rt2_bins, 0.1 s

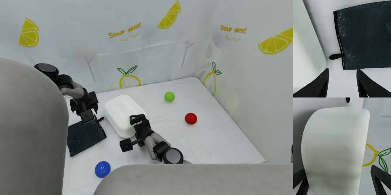R 429 113 65, 73 53 -43, 35 25 90, 85. L 457 304 114, 3 -6 -100, -43 90 -7, 39. Base. Camera 61 59 626, 69 0 -72, 0 -100 0

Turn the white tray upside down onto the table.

0 122 124 128 127 130 128 11 128 128 128 128 128 128 141 128 128 128
